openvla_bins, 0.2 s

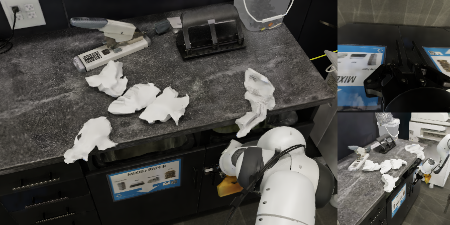R 188 225 1510, -13 24 96, -96 22 -18, 44. Camera 1036, 0 -62 -79

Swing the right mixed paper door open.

128 128 128 128 128 128 126
